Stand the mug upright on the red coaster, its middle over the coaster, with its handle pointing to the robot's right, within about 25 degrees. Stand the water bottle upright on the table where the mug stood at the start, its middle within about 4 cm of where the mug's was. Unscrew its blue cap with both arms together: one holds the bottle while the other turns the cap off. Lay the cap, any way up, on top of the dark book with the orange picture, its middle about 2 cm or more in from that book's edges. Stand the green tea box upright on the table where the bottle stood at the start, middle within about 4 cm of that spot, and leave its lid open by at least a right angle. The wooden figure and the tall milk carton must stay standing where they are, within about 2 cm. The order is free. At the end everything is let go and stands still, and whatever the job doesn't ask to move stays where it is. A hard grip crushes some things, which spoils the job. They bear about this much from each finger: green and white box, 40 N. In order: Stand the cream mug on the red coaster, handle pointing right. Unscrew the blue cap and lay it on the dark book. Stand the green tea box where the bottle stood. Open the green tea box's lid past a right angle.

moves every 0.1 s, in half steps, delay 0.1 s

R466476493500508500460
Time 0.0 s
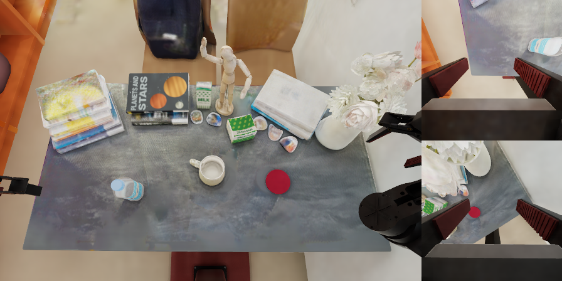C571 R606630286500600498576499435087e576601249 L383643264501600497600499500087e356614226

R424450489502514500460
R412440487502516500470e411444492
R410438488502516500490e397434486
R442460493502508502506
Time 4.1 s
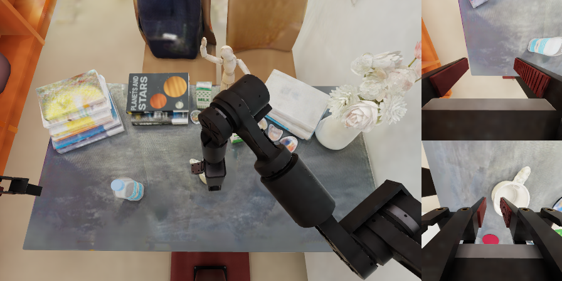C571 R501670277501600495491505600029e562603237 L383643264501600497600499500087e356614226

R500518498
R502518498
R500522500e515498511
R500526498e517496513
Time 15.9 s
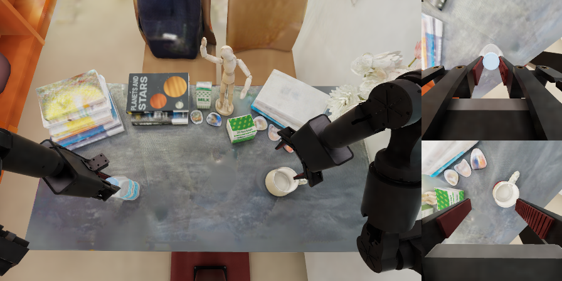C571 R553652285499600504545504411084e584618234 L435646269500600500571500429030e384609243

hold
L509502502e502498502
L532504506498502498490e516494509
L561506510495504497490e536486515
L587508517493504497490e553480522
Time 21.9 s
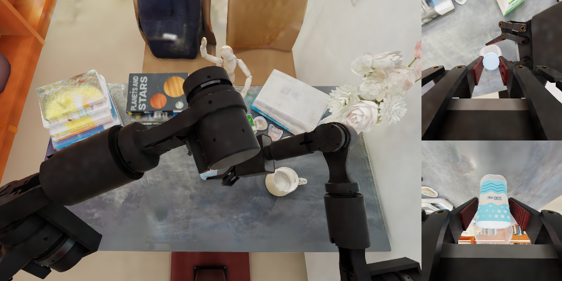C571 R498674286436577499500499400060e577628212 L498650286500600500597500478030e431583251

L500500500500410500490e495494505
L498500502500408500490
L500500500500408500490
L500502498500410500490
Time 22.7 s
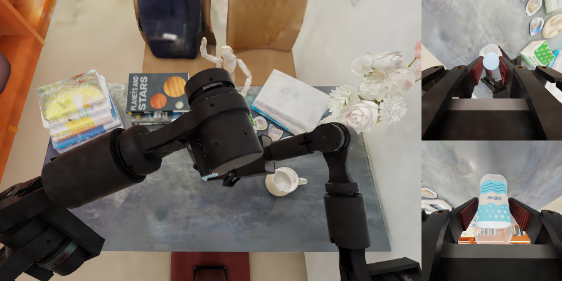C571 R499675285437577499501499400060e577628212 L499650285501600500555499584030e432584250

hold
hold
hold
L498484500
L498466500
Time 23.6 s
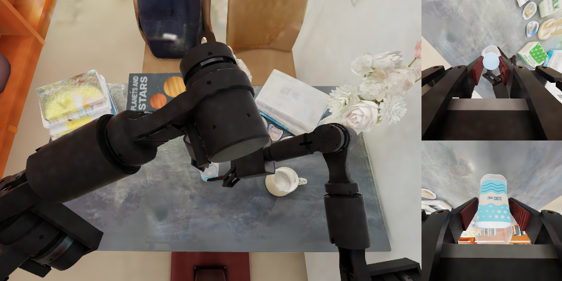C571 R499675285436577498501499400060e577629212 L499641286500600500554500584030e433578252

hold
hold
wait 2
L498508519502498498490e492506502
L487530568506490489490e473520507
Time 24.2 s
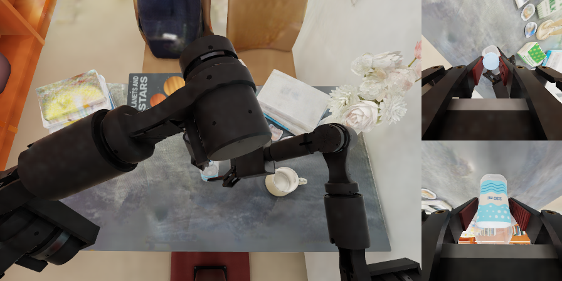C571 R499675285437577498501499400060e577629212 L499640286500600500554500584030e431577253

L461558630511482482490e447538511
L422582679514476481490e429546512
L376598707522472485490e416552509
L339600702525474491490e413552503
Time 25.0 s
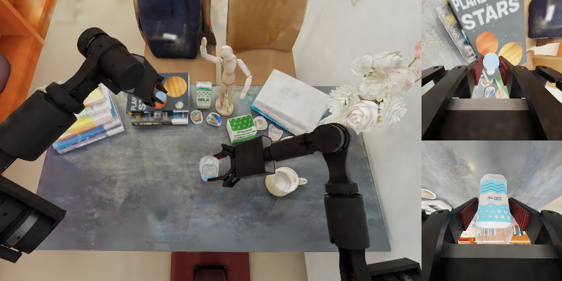C571 R499675285437577498501499400060e577629212 L455669349510595529530470590030e406592255

L489506504
hold
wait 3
L500512500
L500524500
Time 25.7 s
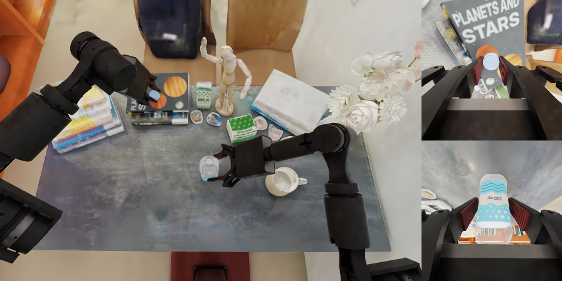C571 R499675285437577498501499400060e577629212 L452671351510595530528469591030e403594254

L500530498
L500522498
L500516498
L500514500
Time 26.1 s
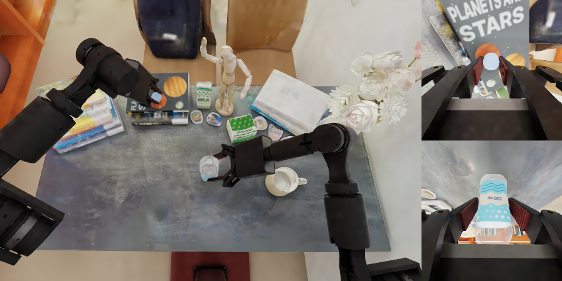C571 R499675285437577498501499400060e577629212 L452675351510595530528468591030e404595254

L500510500500500500516
L500504498498500500516
L498500498498500500516
L500498500500500500507
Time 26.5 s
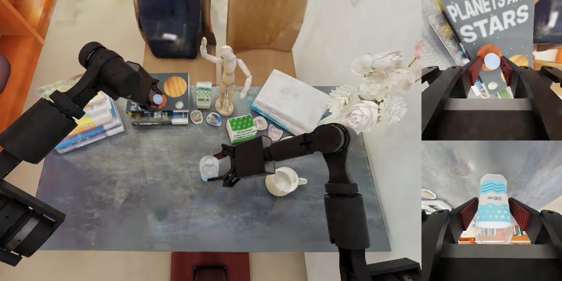C571 R499675285437577498501499400060e577629212 L452678351510595529528469591041e404595253

hold
hold
hold
L500470500500500500540
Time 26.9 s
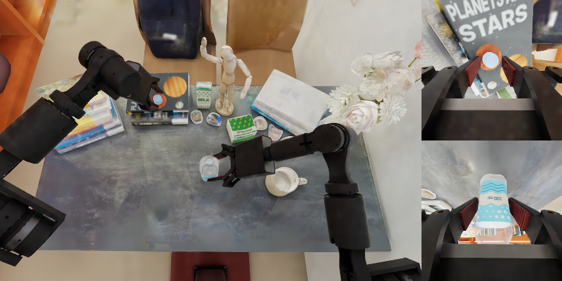C571 R499675285437577498501499400060e577629212 L452677351510595530529469591045e404595254

L500440500500500500540
L501416504502500500531
L499406504502500500512
L500442502
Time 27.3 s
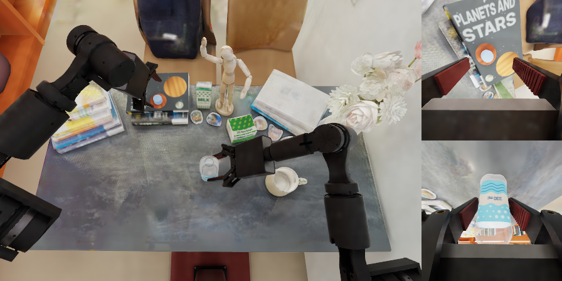C571 R499675285437577498501499400060e577629212 L452665350510595529529469590084e403592255

L500482502
hold
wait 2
L504512487496502499500e500506498
L515536454488502490500e489526488
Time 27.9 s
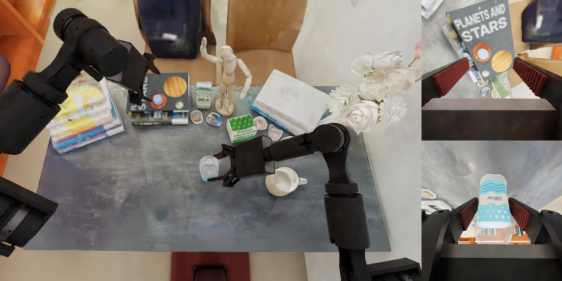C571 R499675285437577498501499400059e577629212 L453659351511595530529468590085e402591256

L527564411480504480500e474556471
L529582372472504471500e458582453
L524584344464502464500e448596433
L509570331463500458500e440604414
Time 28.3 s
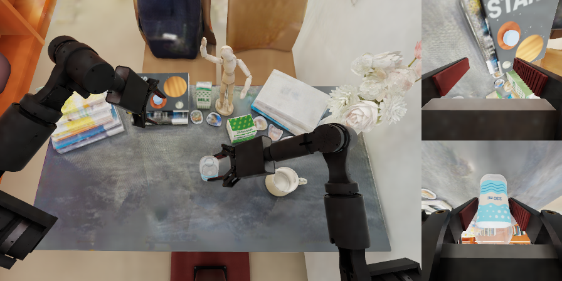C571 R499675285437577498501499400059e577629212 L458672331527595514527479594085e396603248

L484552328464494454500e431608391
L457528337471490455500e428600374
L430508353475486458500e427586362
L408494370480482463500e433566359
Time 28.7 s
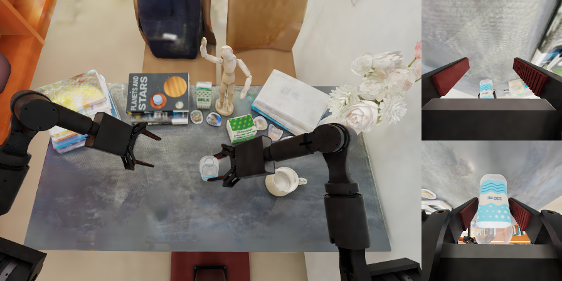C571 R499675285437577498501499400059e577629212 L453680296556582494519494598085e383623227

L393488383488478472500e439550357
L390484402494478479500e449534368
L399484416495482487500e459518390
L419486435498486492500e469508417
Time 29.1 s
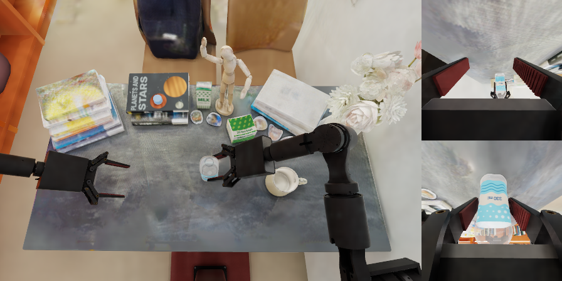C571 R499675285437577498501499400059e577629212 L433677274572569497504499600085e371633200

L449492461499492496500e481502449
L481498486e492500481
L495500497
hold
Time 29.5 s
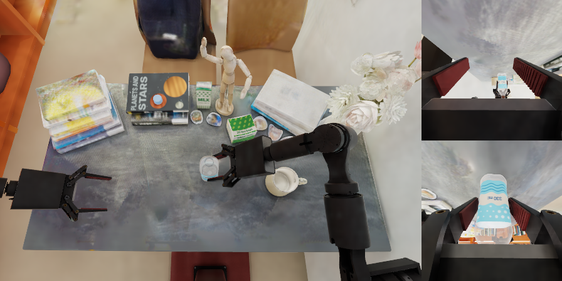C571 R499675285437577498501499400059e577629212 L424676266574567500499501600085e367634190

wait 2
R500512500
R500524500
R500524498e536508507
R500518498e545508511
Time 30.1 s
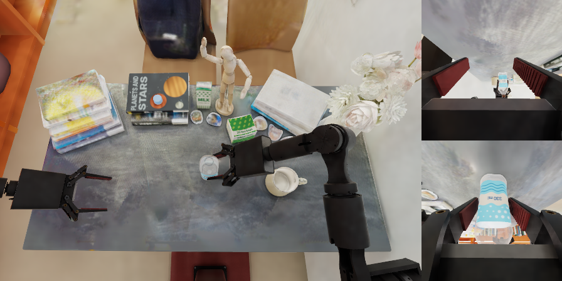C571 R498677286436577499500499400059e578629212 L424675266574567500499501600085e367634190

R504516499
R502510500500500498527
R500502500500500500527
R500502498500500500524e511502504
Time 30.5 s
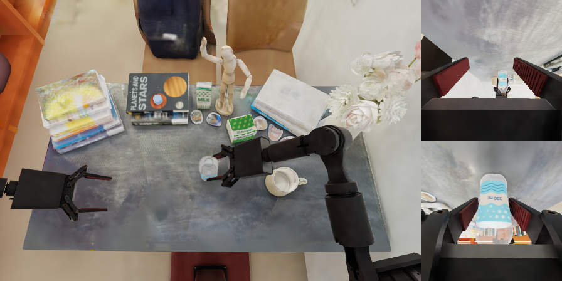C571 R498679286436577499500500400069e583630213 L424675266574567500499501600085e367634190

R500502498500500500508e511502504
hold
hold
hold
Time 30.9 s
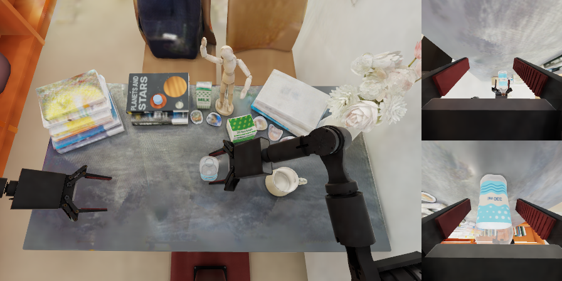C571 R498679286436577500500500400085e584630214 L424675266574567500499501600085e367634190

R522474500
R543448500
R549428502
R546414503e536492536
R525404503e523484544
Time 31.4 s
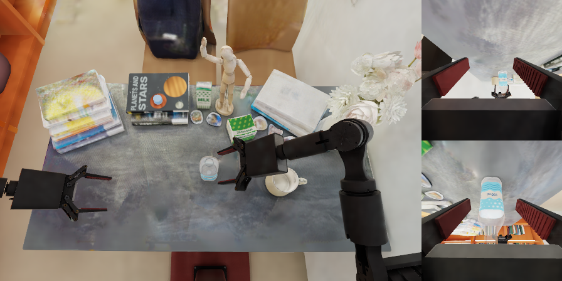C571 R506669285436577499500498400085e587630216 L424675266574567500499501600085e367634190

R509398504
R501438504
R498480502
hold
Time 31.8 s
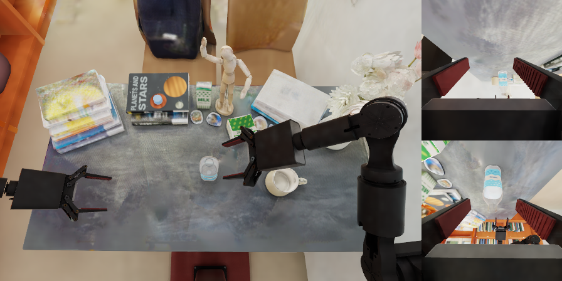C571 R508652286436577499501500400085e589626223 L424675266574567500499501600085e367634190

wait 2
R502504512e497496505
R513510544503504495500e491488516
R528518580504508491500e482478530
R542522608507508486500e474466544
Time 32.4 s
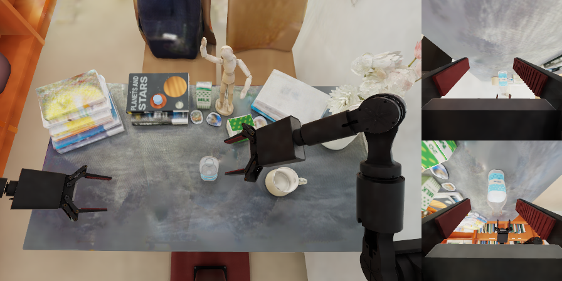C571 R510655291438579501499501400085e587625226 L424675266574567500499501600085e367634190

R553528622507508484500e468456551
R559530621505506483500e460446557
R560534606500502480500e459436559
R551532581498496480500e459428559
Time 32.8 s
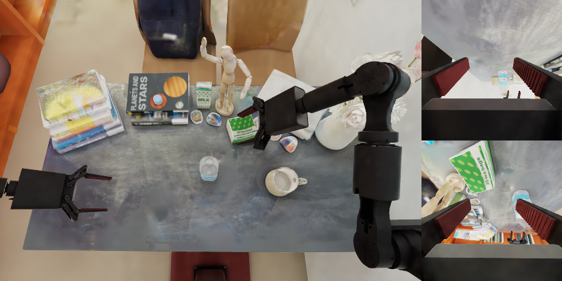C571 R522662315449586507497506400085e581615236 L424675266574567500499501600085e367634190

R540528555496488482500e460426553
R527524531495482485500e461424549
R510516510493478487500e465424540
R499510494494474489500e470430533
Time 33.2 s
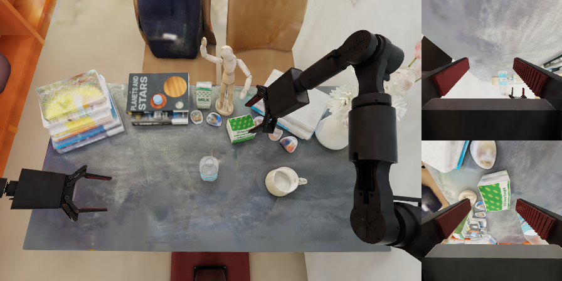C571 R531668325460592500509503400085e573600247 L424675266574567500499501600085e367634190

R491504486494474493500e477440525
R489498486495480495500e481454518
R492498491497488496500e489474508
R496498499e494492501
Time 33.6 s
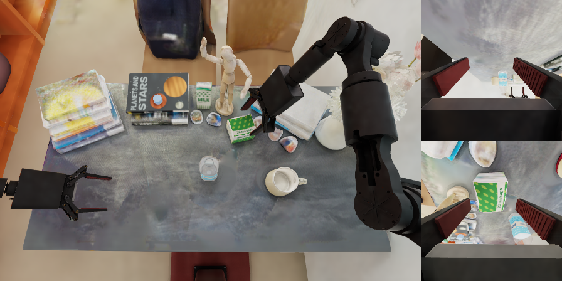C571 R529669323466593490525499403085e568589252 L424675266574567500499501600085e367634190

hold
hold
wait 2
R498510502500502500500
R495522505500504500500
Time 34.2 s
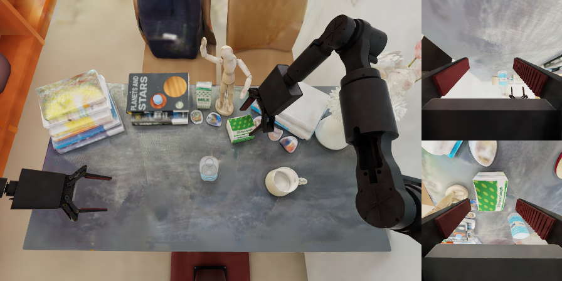C571 R529669323466593489527499404085e568588253 L424675266574567500499501600085e367634190

R493528506500504500500
R496516503
R496516499
R492524500
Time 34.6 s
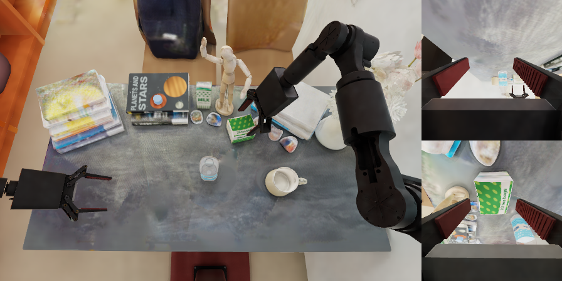C571 R528673324466594490525499403085e568588253 L424675266574567500499501600085e367634190

R489528498500502500500
R496516499
R495516497
R489522498
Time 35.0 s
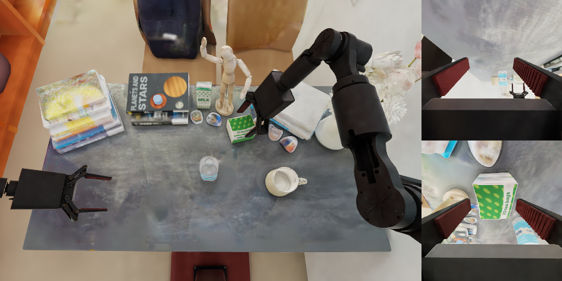C571 R527677324466594491524499403085e568588253 L424675266574567500499501600085e367634190

R489526496
R493516497
R498506498500500500495
R500500500500500500495
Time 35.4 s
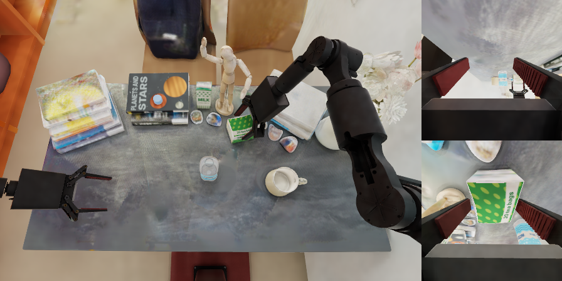C571 R525681323466594491524499403085e568588253 L424675266574567500499501600085e367634190

R500498500500500500493
R500500500500500500493
R500500500500500500493
R500500500500500500493
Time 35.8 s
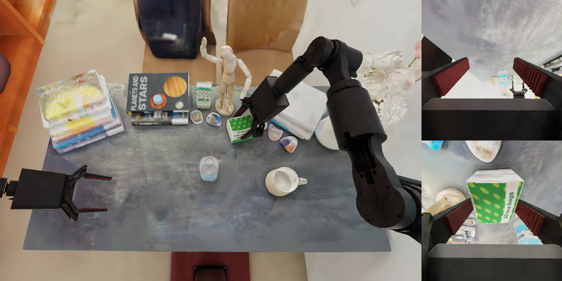C571 R525681323466594491524499403075e568588253 L424675266574567500499501600085e367634190

R500500500500500500493
R500500500500500500493
R498500500500500500495
R500500500500500500495
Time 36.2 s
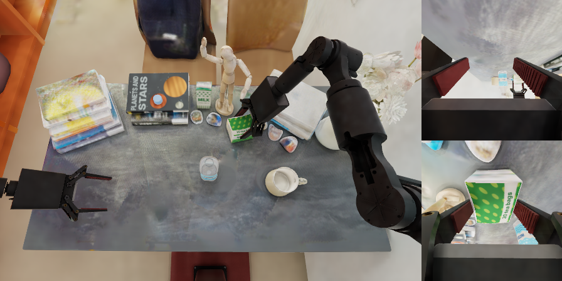C571 R525681323466594491524499403070e568588253 L424675266574567500499501600085e367634190

R509474494500500500506
R520450488
R523434473
R522426457
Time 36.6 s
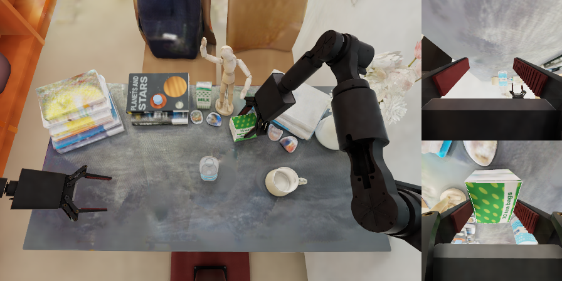C571 R528674322466594491523499403070e567591250 L424675266574567500499501600085e367634190

R517424443
R514424436e491542463
R508422439e499534474
R503418444
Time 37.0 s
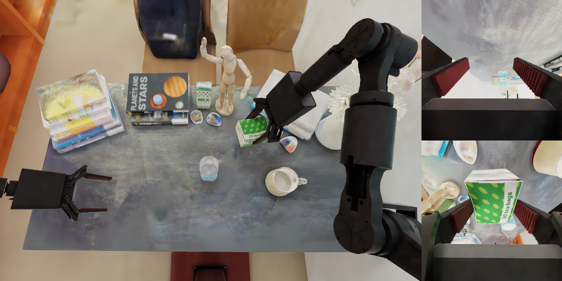C571 R531658310466594490523498403070e562598243 L424675266574567500499501600085e367634190

R494412452
R487408464
R482404469e496476513
R478402474e500472518
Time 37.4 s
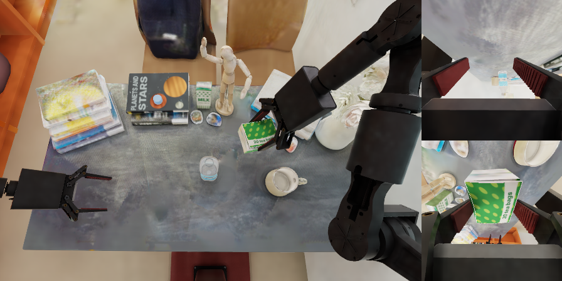C571 R530640300466594490523498403070e560597242 L424675266574567500499501600085e367634190

R487444488
R496482499
hold
hold
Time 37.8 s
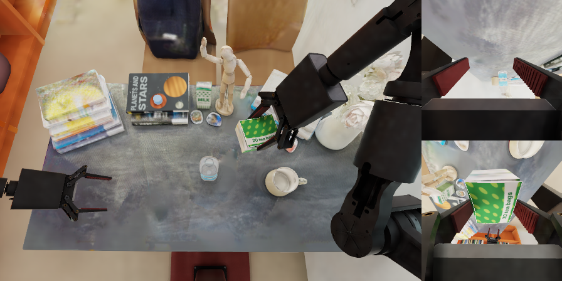C571 R527629297466594491524499403070e559594244 L424675266574567500499501600085e367634190

R492502502e500500498
R466504505502498502500e495498497
R432504508506494501500e489494494
R397506506508490500500e484490493
R364510495508488500500e478486490
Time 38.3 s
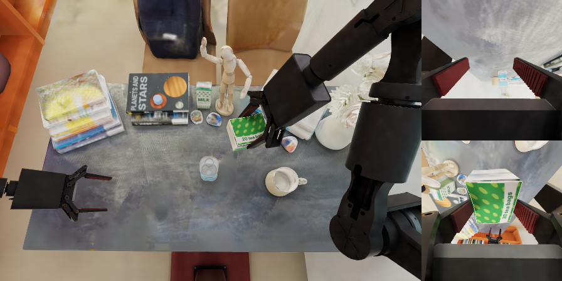C571 R518631299466594493525501403070e558593243 L424675266574567500499501600085e367634190

R341516479507488503500e475484487
R325526460505490503500e474482485
R320538438503492504500e474482485
R323548421e474482483
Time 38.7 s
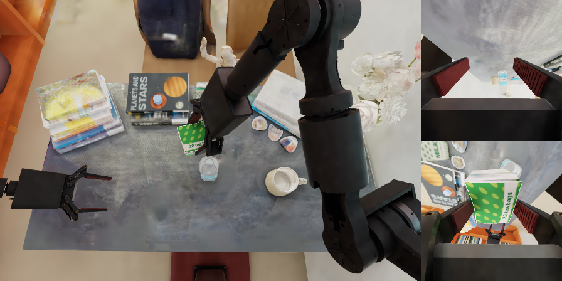C571 R484635294464593495530506405070e553590241 L424675266574567500499501600085e367634190

R336562407498500500500e474480483
R360576404496506499500e476482484
R388586408494510499500e481482486
R417592421493516497500e483484487
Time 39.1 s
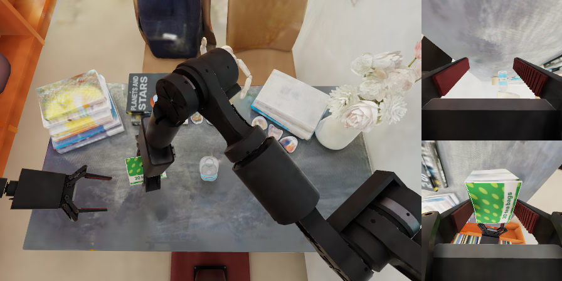C571 R452649276463593494525504403070e548586237 L424675266574567500499501600085e367634190

R443592440493520495500e483484487
R461586459497520496500e485484489
R477576478499520496500e490488492
R491564494499518496500e490488492
